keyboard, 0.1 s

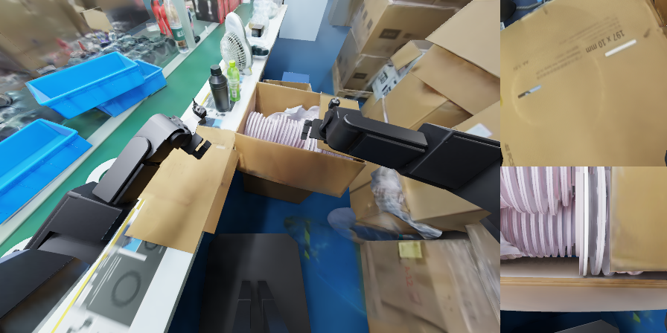R 259 408 357, 11 91 41, 96 0 -27, 99. L -199 392 336, 2 84 55, 79 32 -52, 99. Base. Camera 543, 0 87 50, 100 0 0

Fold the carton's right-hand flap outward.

B 5 -1 0.0
